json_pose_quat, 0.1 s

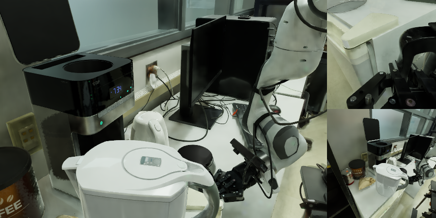R 474 -60 84, 71 59 -37, 62 -78 -6, 20. Camera 407 512 654, 31 -84 -44, -94 -35 0
{"arm": {"position": [0.474, -0.060, 0.084], "rotation": [0.207, -0.787, -0.258, -0.520], "gripper": 0.020}}

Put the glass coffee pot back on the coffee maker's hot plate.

{"arm": {"position": [0.474, -0.061, 0.103], "rotation": [0.207, -0.787, -0.258, -0.521], "gripper": 0.000}}
